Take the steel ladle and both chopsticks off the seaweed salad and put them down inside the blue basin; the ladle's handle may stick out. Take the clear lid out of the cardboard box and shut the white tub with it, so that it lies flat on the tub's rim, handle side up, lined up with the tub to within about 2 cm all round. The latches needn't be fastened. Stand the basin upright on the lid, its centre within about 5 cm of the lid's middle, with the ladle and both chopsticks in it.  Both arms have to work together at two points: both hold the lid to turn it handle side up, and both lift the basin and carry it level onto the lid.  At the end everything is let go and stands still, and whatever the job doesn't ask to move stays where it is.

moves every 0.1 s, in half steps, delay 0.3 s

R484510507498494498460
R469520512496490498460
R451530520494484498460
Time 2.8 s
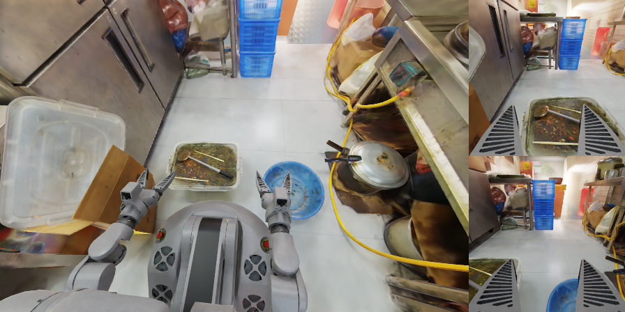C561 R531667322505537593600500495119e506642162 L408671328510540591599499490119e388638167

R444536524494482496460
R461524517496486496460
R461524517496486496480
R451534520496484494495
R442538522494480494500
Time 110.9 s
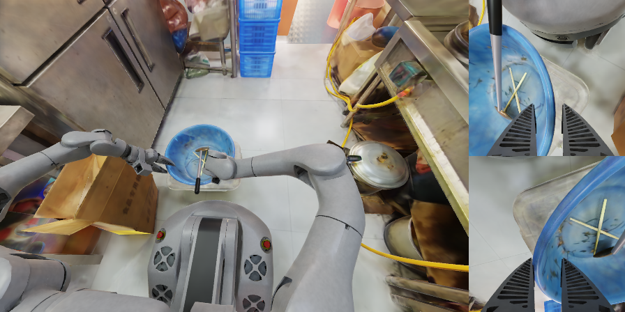C561 R481703355508587548406491532051e552602289 L403702347535593512420537452050e343581272

R504498504
R502500502
hold
hold
hold
R499486492 L494486498
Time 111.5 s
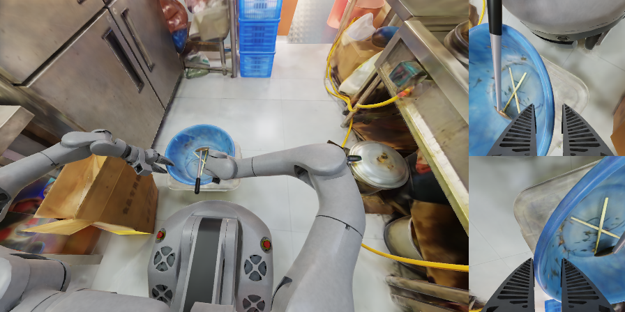C561 R482703356509587548406492532052e552601289 L402703347535593512420536452050e343580271

R497472484 L488470495
R494454476e501452510 L484448497
R492440473e499436512 L480434499
R488432479 L480430499
R494438476 L482432499
R496450478e496444506 L488444501
R497462484e490440507 L490454503
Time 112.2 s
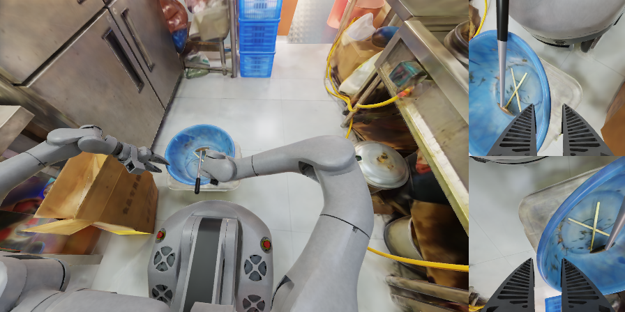C561 R481694351509587548406492532052e553593290 L398693345535593511421536451050e341578267

R494472496 L496472502
R496490498 L500486504
R498502494 L502494504
R498502494 L502494504
R498502494 L502494504
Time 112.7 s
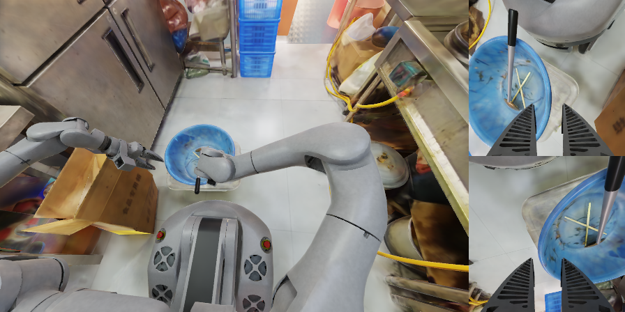C561 R480684348509587549406492532052e553583291 L395684344535593512421536451050e339575263

R498502494 L502494504
R498502496 L502496502
hold
hold
hold
hold
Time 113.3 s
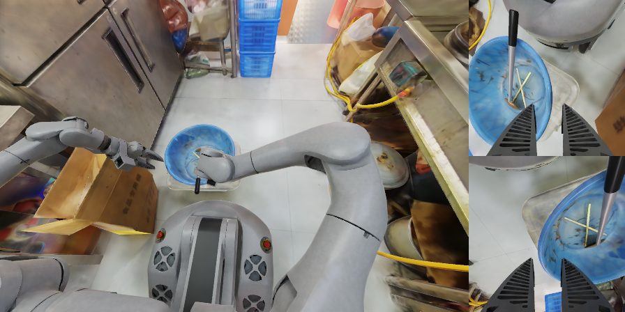C561 R480684347509587548406492532052e552583291 L395683344535593512421536451050e339575262

hold
hold
hold
hold
hold
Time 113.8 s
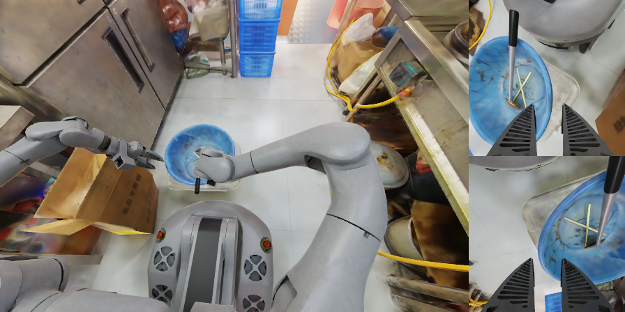C561 R480684347509587548406492532052e552583291 L395683344535593512421536451050e339575262

hold
hold
hold
hold
hold
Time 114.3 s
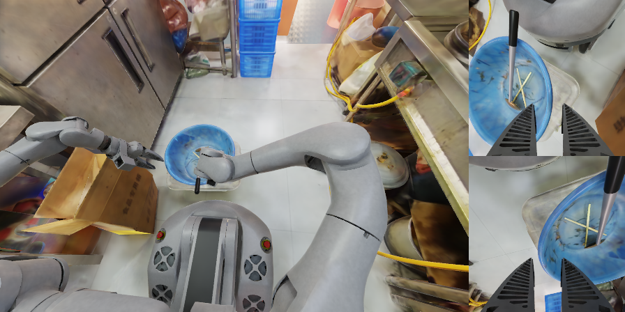C561 R480684347509587548406492532052e552583291 L395683344535593512421536451050e339575262

done
